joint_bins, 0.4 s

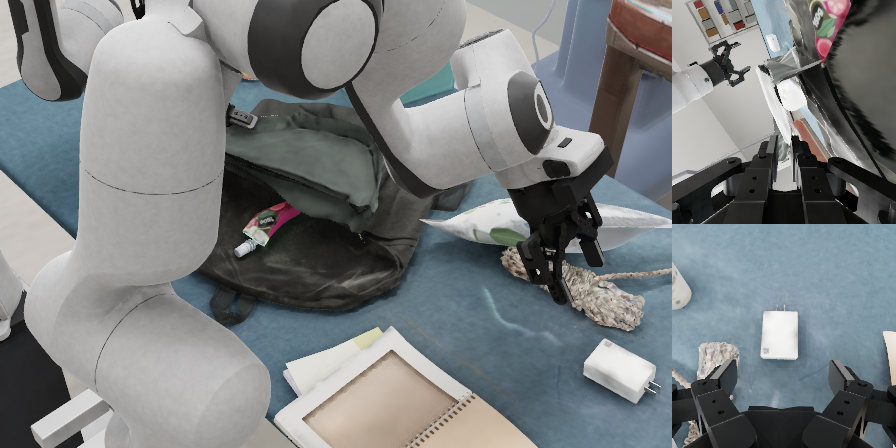R joints 8 13 -11 -131 -50 140 73, 540 -363 143, 9 -54 -84, -99 -15 -1, 75. L joints 5 20 17 -148 -94 95 -126, 443 182 135, 44 -89 -16, 28 30 -91, 11. Camera -249 -767 999, 50 54 -68, 73 -68 0

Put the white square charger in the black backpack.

128 128 128 128 128 128 128 225 128 128 128 128 128 128 128 0
